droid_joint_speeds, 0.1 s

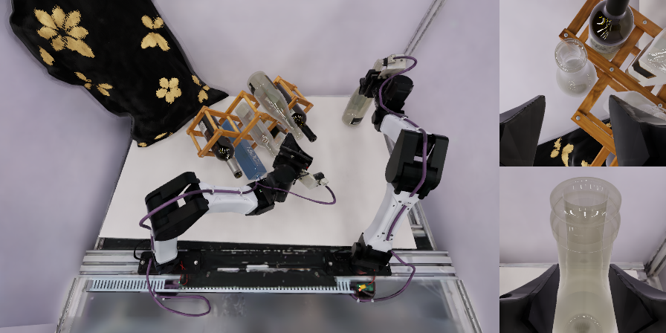R joints -13 121 87 32 -13 -1, 624 -408 218, 100 1 -4, 1 -100 -2, 49. L joints -65 110 61 43 -39 94, 337 -86 215, 90 -42 -9, -2 16 -99, 60. Camera -111 13 854, 49 3 -87, 1 -100 -3

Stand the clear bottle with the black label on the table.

[-0.01, 0.00, 0.01, 0.00, -0.01, 0.00, 0.92, 0.00, 0.00, 0.00, 0.00, 0.00, 0.00, 0.30]
